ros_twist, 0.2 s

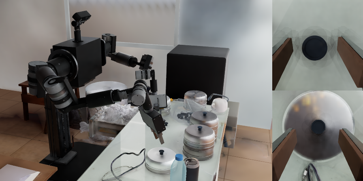R 692 -509 148, 24 24 -94, 71 -71 -1, 44. L 557 -84 22, 17 -26 -95, -85 -53 -1, 46. Camera 1021 -1742 852, -32 88 -34, 94 34 0

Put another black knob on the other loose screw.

right_twist: {linear: {x: 0.000, y: 0.000, z: 0.000}, angular: {x: 0.00, y: 0.00, z: 0.00}}
right_gripper: {position: 0.044}
left_twist: {linear: {x: 0.000, y: 0.000, z: 0.000}, angular: {x: 0.00, y: 0.00, z: 0.00}}
left_gripper: {position: 0.038}
